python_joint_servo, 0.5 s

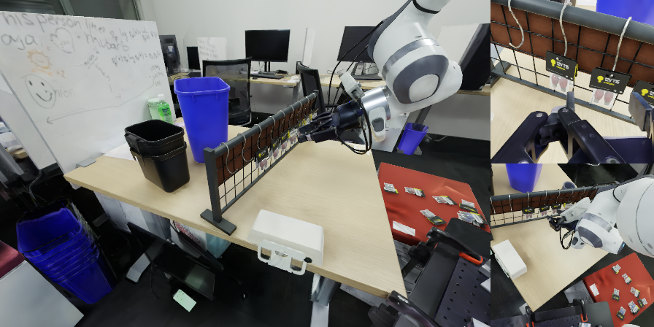R joints 35 6 -40 -145 119 138 30, 563 41 208, 71 49 -51, 60 -80 6, 59. Camera 229 513 460, 67 -51 -54, -61 -79 -1
arm.servo_j([0.618, 0.104, -0.705, -2.523, 2.072, 2.403, 0.531])
arm.gripper.move(0.059)

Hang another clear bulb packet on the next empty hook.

arm.servo_j([0.354, 0.451, -0.784, -2.249, 1.729, 2.330, 0.220])
arm.gripper.move(0.058)
